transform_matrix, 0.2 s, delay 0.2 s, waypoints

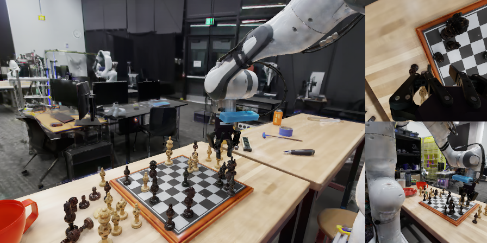R 454 -134 107, -15 4 -99, 38 93 -2, 42. Camera 50 477 420, 70 -67 -25, -68 -73 4
matrix: -0.915 0.375 -0.148 0.454 0.374 0.927 0.042 -0.134 0.153 -0.017 -0.988 0.107; gripper: 0.042

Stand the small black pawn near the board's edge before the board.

matrix: -0.911 0.385 -0.148 0.443 0.382 0.923 0.045 -0.124 0.154 -0.015 -0.988 0.077
